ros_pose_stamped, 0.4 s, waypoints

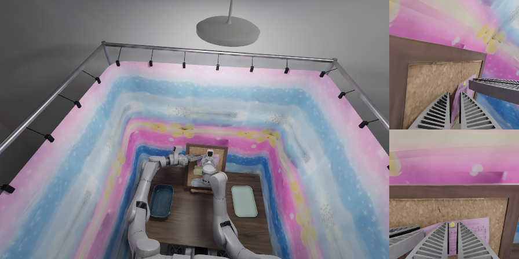R 685 -3 366, 78 -4 -63, -4 -100 2, 14. L 688 66 346, 44 -85 -30, -67 -53 52, 16. Camera -47 70 1460, 66 4 -75, 9 -100 3
right_pose: {position: {x: 0.6853, y: -0.0032, z: 0.3663}, orientation: {x: 0.901, y: -0.012, z: 0.432, w: 0.017}}
right_gripper: {position: 0.0142}
left_pose: {position: {x: 0.6879, y: 0.0665, z: 0.3465}, orientation: {x: 0.781, y: -0.206, z: 0.395, w: 0.438}}
left_gripper: {position: 0.0163}

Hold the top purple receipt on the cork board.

right_pose: {position: {x: 0.6851, y: -0.0033, z: 0.3661}, orientation: {x: 0.902, y: -0.012, z: 0.432, w: 0.017}}
right_gripper: {position: 0.0152}
left_pose: {position: {x: 0.6935, y: 0.0675, z: 0.3469}, orientation: {x: 0.786, y: -0.192, z: 0.357, w: 0.466}}
left_gripper: {position: 0.0046}
